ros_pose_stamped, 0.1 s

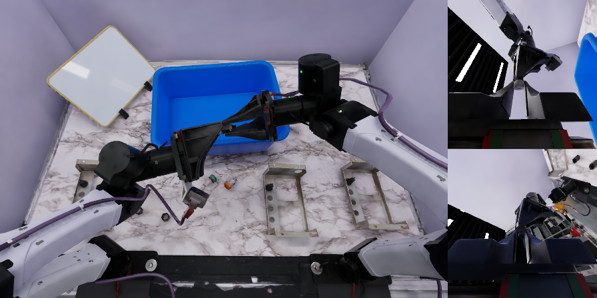R 243 17 306, -9 98 -19, -61 -21 -77, 20. L 234 45 302, 17 -97 19, 48 -9 -87, 23. Camera -24 32 715, 47 0 -89, 1 -100 1
right_pose: {position: {x: 0.2434, y: 0.0169, z: 0.3062}, orientation: {x: -0.739, y: 0.223, z: 0.236, w: 0.590}}
right_gripper: {position: 0.0205}
left_pose: {position: {x: 0.2337, y: 0.0448, z: 0.3023}, orientation: {x: 0.095, y: 0.629, z: -0.732, w: 0.245}}
left_gripper: {position: 0.0232}

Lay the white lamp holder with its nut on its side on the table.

right_pose: {position: {x: 0.2377, y: 0.0141, z: 0.3012}, orientation: {x: -0.718, y: 0.290, z: 0.294, w: 0.560}}
right_gripper: {position: 0.0000}
left_pose: {position: {x: 0.2257, y: 0.0461, z: 0.2971}, orientation: {x: 0.157, y: 0.614, z: -0.710, w: 0.306}}
left_gripper: {position: 0.0166}
